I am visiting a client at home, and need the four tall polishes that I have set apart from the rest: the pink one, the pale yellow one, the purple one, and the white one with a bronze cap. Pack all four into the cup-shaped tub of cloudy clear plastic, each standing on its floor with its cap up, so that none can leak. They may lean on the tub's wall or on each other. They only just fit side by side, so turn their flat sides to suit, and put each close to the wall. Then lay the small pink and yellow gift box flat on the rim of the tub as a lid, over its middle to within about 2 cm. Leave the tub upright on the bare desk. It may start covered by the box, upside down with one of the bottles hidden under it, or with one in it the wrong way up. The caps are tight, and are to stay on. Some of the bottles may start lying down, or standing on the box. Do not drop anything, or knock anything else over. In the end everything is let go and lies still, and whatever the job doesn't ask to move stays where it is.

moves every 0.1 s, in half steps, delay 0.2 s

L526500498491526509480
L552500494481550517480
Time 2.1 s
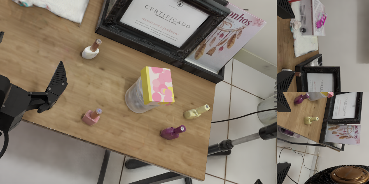C558 R650640272494558581600499508108e620591140 L514642327531525592595500468108e468619187

L554486500484560523483
L556486500484560523491e397494636
L552488502484558523500
L552488502486558523500
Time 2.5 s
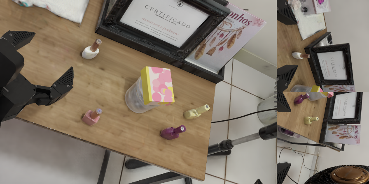C558 R650640272494558581600499508108e620591140 L525644325556542571578502437089e454618202

L546492505488554523500
L544494503489550521500
L544496501491546521500
L542498501494544523500
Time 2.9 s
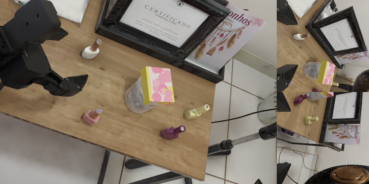C558 R650640272494558581600499508108e620591140 L536643323571558539546503411088e440613233

L548498501498550524500
L550498502500554528500
L556496500502558530500
L560494498504560530500
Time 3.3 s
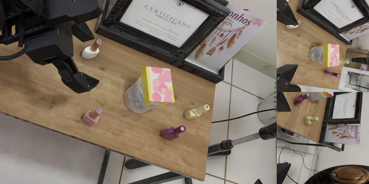C558 R650640272494558581600499508108e620591140 L545643322569572511511504401088e440605260

L560496498506562530500
L558498500508562530500
L558498500512560527500
L556500500516558527500
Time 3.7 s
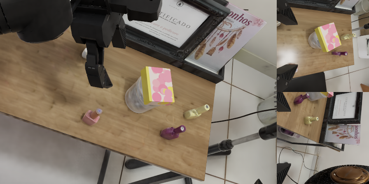C558 R650640272494558581600499508108e620591140 L556643321551585486467504406088e456600283

L554500500520558525500
L556500500522560523500
L554500502523560520500
L556498502525560518500e587440538
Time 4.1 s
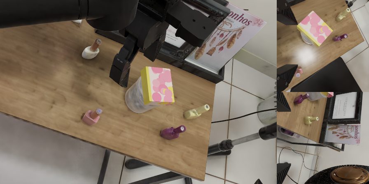C558 R650640272494558581600499508108e620591140 L567643320527594480430505429088e475593297

L554498502527560516500e586432532
L552496504529560518500
L544500503525550516500
L536500501519540513500
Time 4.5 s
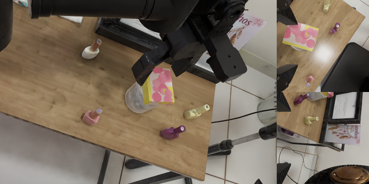C558 R650640272494558581600499508108e620591140 L579642319508599490406505467088e493583304

L516500505511520507500e532466504
L504500504502506502500e510474503
L497498508
L498500504
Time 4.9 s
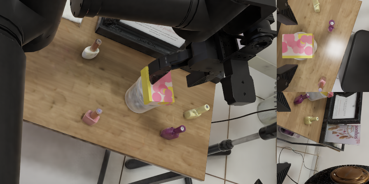C558 R650640272494558581600499508108e620591140 L585642319500600500400500490088e504578305

hold
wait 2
L500530500
L498558500
L494566496
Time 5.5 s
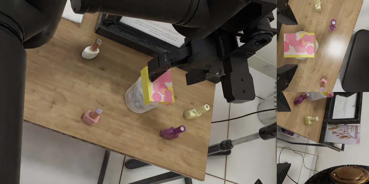C558 R650640272494558581600499508108e620591140 L585643320501600500400501490088e504577305

L496554496
L498530498500500502460e504498500
L498512498500500502460e502492502
L498500504502500500463
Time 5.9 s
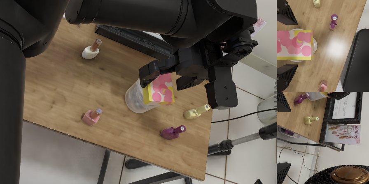C558 R650640272494558581600499508108e620591140 L585653319500600500400500490085e504580304

L500500502500498500481
L498502500500498500485
L498502500500500500485
L498502500500500500485
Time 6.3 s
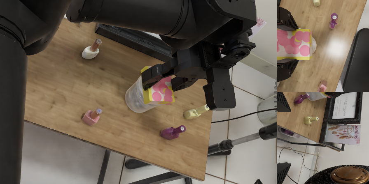C558 R650640272494558581600499508108e620591140 L585654320500600500401500490060e505579304

L482470501
L462438503
L430440509
L405466511
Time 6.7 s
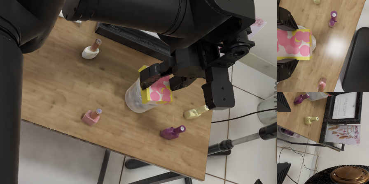C558 R650640272494558581600499508108e620591140 L582651319499600499401499490060e501579305

L392502510e397480493
L400518505e409484486
L410550506
L424576505
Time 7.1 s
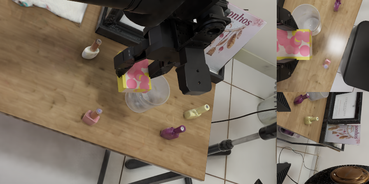C558 R650640272494558581600499508108e620591140 L563647322500600500401500489060e484575304

L434598497
L436604497
L446592498
L454578501
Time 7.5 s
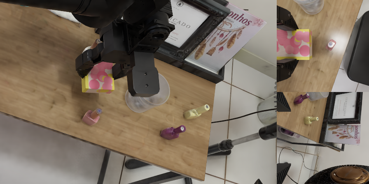C558 R650640272494558581600499508108e620591140 L549662323501600501401501490060e473579301

L476550500
L490532499e500522494
L502512500e502514496
hold
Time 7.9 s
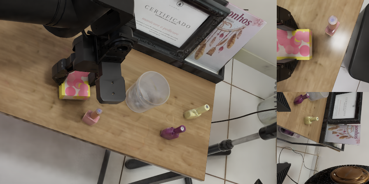C558 R650640272494558581600499508108e620591140 L541676323500600500401500490060e469583298

hold
hold
L502502498500500500521
L502502498500500500521
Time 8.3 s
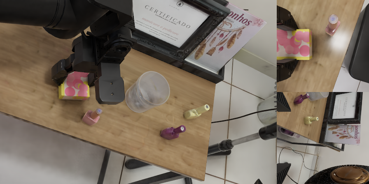C558 R650640272494558581600499508108e620591140 L541677323500600500401500490060e469585298

L502500500500500500517
L500498500500500500508
L500468500
L500436500500502500500
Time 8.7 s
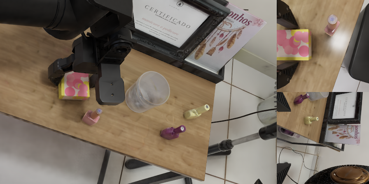C558 R650640272494558581600499508108e620591140 L541677323500600500401500490078e469584298

L510406495502528498460
L513394485502550498460
L522408466502562498467
L529428452502568498485
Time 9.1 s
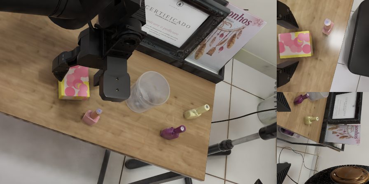C558 R650640272494558581600499508108e620591140 L541665321499600499400499503064e469580299

L537462425502568500495
L542484415502566500500e543504513
L533496427500550500500e537510509
L523498452500532500500
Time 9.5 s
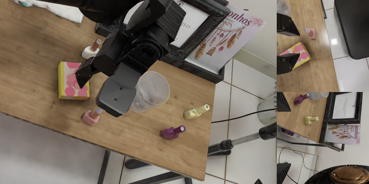C558 R650640272494558581600499508108e620591140 L547653309500600500412500547041e473575302

L509498479500514500500
L501500492
hold
hold
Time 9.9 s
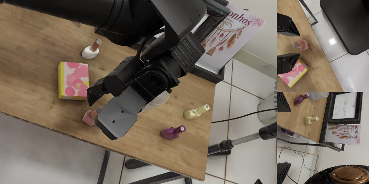C558 R650640272494558581600499508108e620591140 L551653301500600500423500564040e478576303

hold
L498520500500500500490
L498540500500500500489
L498542496500500500492
L500530496
L500514498500500500469
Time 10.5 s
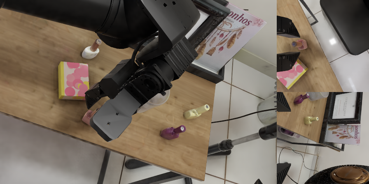C558 R650640272494558581600499508108e620591140 L551658301500600500423500564032e478578303

L500504500500500500469
L500500502500500500478
L500500502500500500486
L502500502500498500486
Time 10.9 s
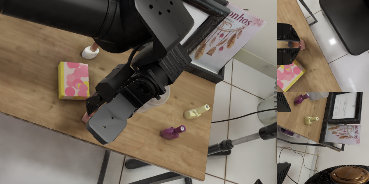C558 R650640272494558581600499508108e620591140 L551660301500600500423500564014e478580302

L502500502500498500486
L506474504500484500490
L513446507500468500490
L523430516504450500490
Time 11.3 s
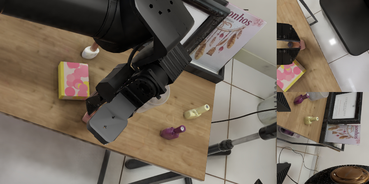C558 R650640272494558581600499508108e620591140 L551660301500600500421500562014e478579302

L527430520506438500490
L527432516504436498490
L527432516504436498490
L527432516504434500490e509458507
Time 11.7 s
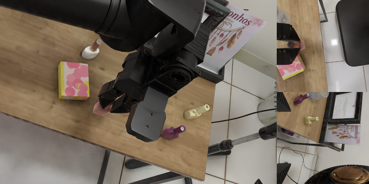C558 R650640272494558581600499508108e620591140 L555648303499600501404499528014e476575303

L529430514504434500490e517448509
L531436520506436500490
L533446520504436500490
L544460521502436500490
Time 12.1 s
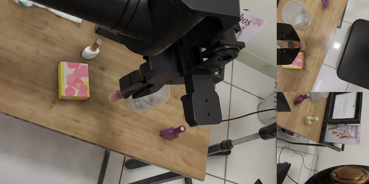C558 R650640272494558581600499508108e620591140 L560635307498600503402499479014e479569304

L550470527502434502490e571452511
L556484532502432502490e583452508
L557488544506434504490
L553510536502434502490
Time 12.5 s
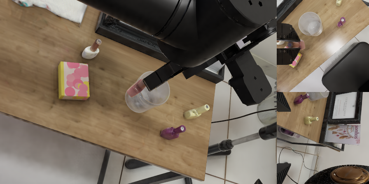C558 R650640272494558581600499508108e620591140 L570628311496600502423498436014e490564306

L548524531500432502490
L533532520498446502490e570510493
L525532512500460502490e554508492
L511516509500478502490
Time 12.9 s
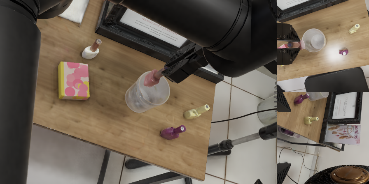C558 R650640272494558581600499508108e620591140 L580631318494600501460499408014e507562306

L504504500498494500490
hold
hold
hold
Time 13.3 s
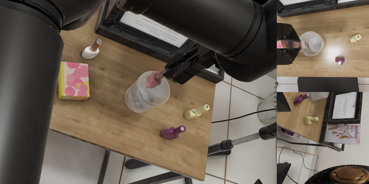C558 R650640272494558581600499508108e620591140 L582634320493600501473499404014e513563305

hold
L502528496502502500490
L502554496502504498490
L500574494
L498568496
L498550498
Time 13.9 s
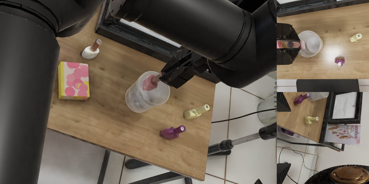C558 R650640272494558581600499508108e620591140 L582640319494600502471500404014e512567305

L498542500
L498538502
L498534500
L498526502
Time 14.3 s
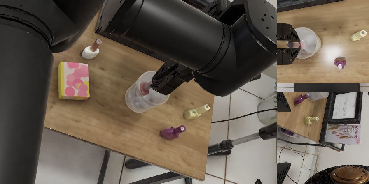C558 R650640272494558581600499508108e620591140 L582650319494600501471500404014e512575304

L498520502
L498518502
L498518502
L498518502
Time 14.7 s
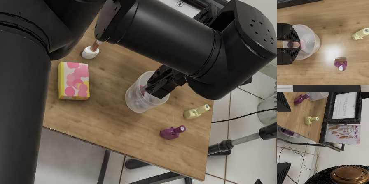C558 R650640272494558581600499508108e620591140 L582655319494600501471499404014e512578304

L498516502
L498514504
L498508502
L498504502
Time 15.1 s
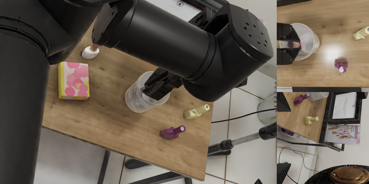C558 R650640272494558581600499508108e620591140 L582658319494600501471499404014e512580303

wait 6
L498500504
L498502506
L498502504500500500514
L498502502500500500505
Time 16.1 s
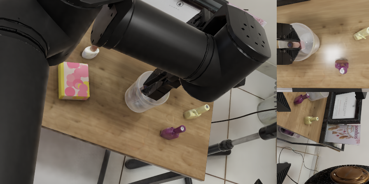C558 R650640272494558581600499508108e620591140 L582659319494600501471499404014e512581303

hold
hold
L500476500
L500450500
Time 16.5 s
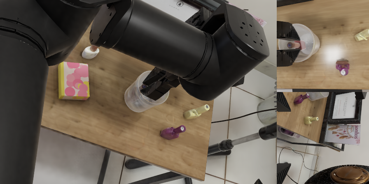C558 R650640272494558581600499508108e620591140 L581659320494600501471499404019e511580303

L485428517502524498521
L466422532500548496521
L438446553500560498516
L426470561500566498506
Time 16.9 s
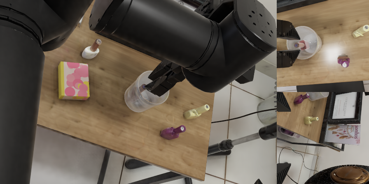C558 R650640272494558581600499508108e620591140 L580650321495600501460499409028e507574305

L416492564500568498500
L415496570498568498500
L415502568498566498500
L417508570498568498500
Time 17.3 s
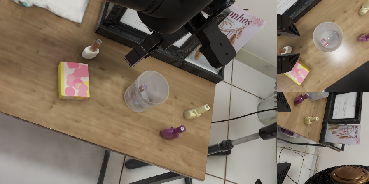C558 R650640272494558581600499508108e620591140 L565645332498600502421500439039e489567306

L434526557498556498500
L451540542498546498500
L473530518498524500500
L492510507
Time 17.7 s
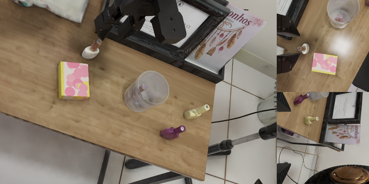C558 R650640272494558581600499508108e620591140 L552648344501600501402501479039e483567305

L504498502
hold
hold
hold
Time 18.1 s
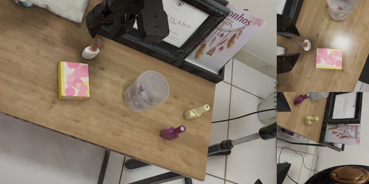C558 R650640272494558581600499508108e620591140 L549651345500600500401500486039e484569305

L500520500500500500491
L500542500500500500491
L498546496498500502493
L498536496
L500518498500502500469
L498508498500500500469
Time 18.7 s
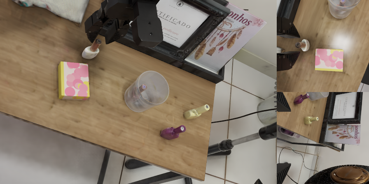C558 R650640272494558581600499508108e620591140 L550657345500600500401500486031e485572305

L498500498500500500478
L498500498500500500486
L500500498500500500486
L500500500500500500486
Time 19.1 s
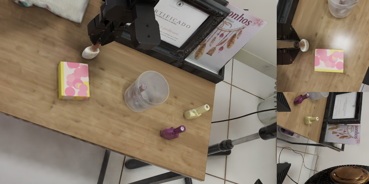C558 R650640272494558581600499508108e620591140 L550659345500600500401500486014e486572305

L511464489500504500490
L523426480500506500490
L542396473502510498490
L548390467502512498490
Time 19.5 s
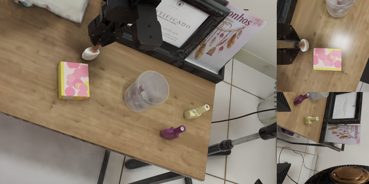C558 R650640272494558581600499508108e620591140 L550655343499600499401499488014e486571305

L555394460502514498490
L557396458502516500490
L566424447502516500490
L578448438502514498490
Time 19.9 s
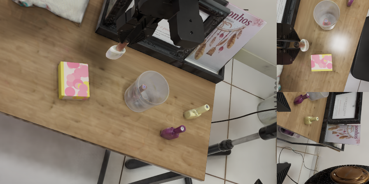C558 R650640272494558581600499508108e620591140 L559635336499600499400499496014e488562306

L585478426500514500490
L591492421500514500490
L572522435500514500490
L553544452500512498490
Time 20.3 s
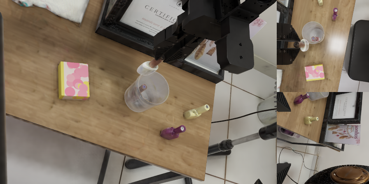C558 R650640272494558581600499508108e620591140 L575626323500600500400500505014e496558306

L523538478
L507514489
hold
hold
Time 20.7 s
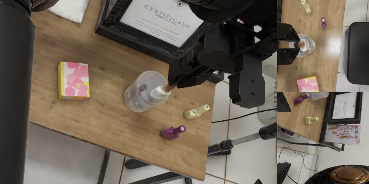C558 R650640272494558581600499508108e620591140 L584632315500600500401500512014e504560306

L500526502500496498490
L500554506502494496490
L496574500
L496570494
L498552494
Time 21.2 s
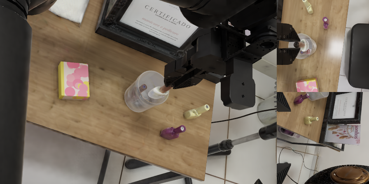C558 R650640272494558581600499508108e620591140 L584638316502600501400502509014e503563306

L498542498
L500538500
L498536498e504532498
L500528496e502532498
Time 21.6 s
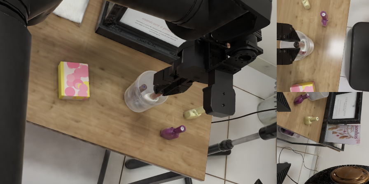C558 R650640272494558581600499508108e620591140 L584648316502600501400502509014e504568306

L502520496
L500516498
L502516500
L500516498
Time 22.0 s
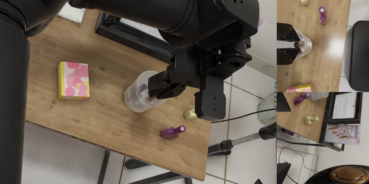C558 R650640272494558581600499508108e620591140 L584654316502600501400502509014e504572306

L500516498
L500516498
L500510498
L500504498e500512498
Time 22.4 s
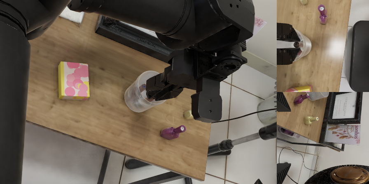C558 R650640272494558581600499508108e620591140 L584656316502600501400502509014e504573305

Le500510498
hold
hold
hold
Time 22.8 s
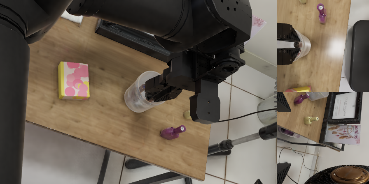C558 R650640272494558581600499508108e621591140 L584657315502600501400502509014e504575305

R462518529488496499460 L498500500500500500514
R424536558478490498460 L500500500500500500506
R395528582478480496460e641612618
R400526583478480496460e623638674 L500502498
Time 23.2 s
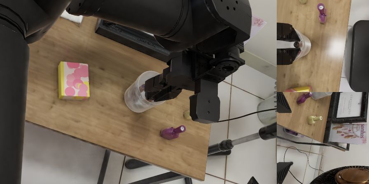C558 R647644274494564577600500508097e626596145 L584657315502600501400502509017e504575305

R415508572481474491467 L500476500
R433488567487468491477 L500450500
R450474554489462489488e626488660 L463448513
R466474534487458487500e642434638 L423464523e424490503
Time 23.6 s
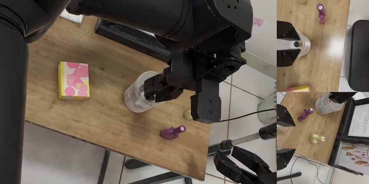C558 R628651286486577562597499522048e649616174 L584655315501600501400501509020e502574305

R478472524485454485500e629406623 L390478530500498502500e402496497
R481472519487456485500 L386480526
R479470518487456485500 L382482528
R475470516487456485500e556402606 L382480532500500502500
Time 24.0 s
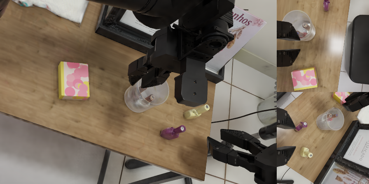C558 R619646291476584548586496550041e671608201 L567648319501600501400501509020e489572305

R479470518489454485500e541400599 L386482530
R481472517489450485500 L390482528
R481474517493448484500 L419486520
R479476516495448484500e508422560 L449490514
